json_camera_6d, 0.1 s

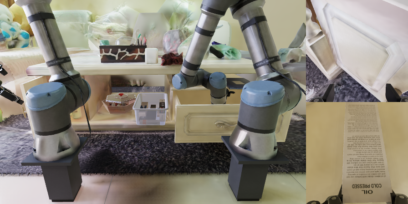R 382 104 1060, 26 69 68, 86 15 -49, 58. L -683 -5 944, 49 55 68, 69 23 -68, 76. Camera 493, -1 -94 -33
{"right": {"position": [0.382, 0.104, 1.060], "rotation": [0.439, -0.709, 0.552, 0.861, 0.155, -0.485], "gripper": 0.058}, "left": {"position": [-0.683, -0.005, 0.944], "rotation": [0.527, -0.807, 0.267, 0.694, 0.228, -0.683], "gripper": 0.076}}

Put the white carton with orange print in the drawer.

{"right": {"position": [0.381, 0.103, 1.060], "rotation": [0.438, -0.710, 0.551, 0.861, 0.156, -0.484], "gripper": 0.023}, "left": {"position": [-0.683, -0.005, 0.944], "rotation": [0.526, -0.807, 0.267, 0.694, 0.226, -0.683], "gripper": 0.076}}
